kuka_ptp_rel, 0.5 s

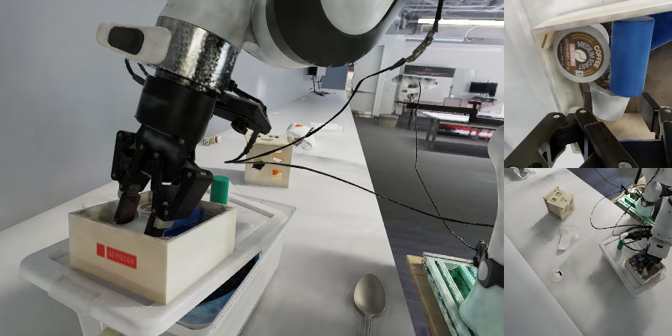R joints 11 7 19 -119 1 143 -39, 554 330 164, 23 20 -95, -91 38 -14, 50. Camera 354 611 341, 24 -93 -29, -96 -27 7

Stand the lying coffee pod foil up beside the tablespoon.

PTP_REL {A1 0.08, A2 1.28, A3 -0.04, A4 0.35, A5 -0.32, A6 0.66, A7 0.30}
GRIP(50.4)
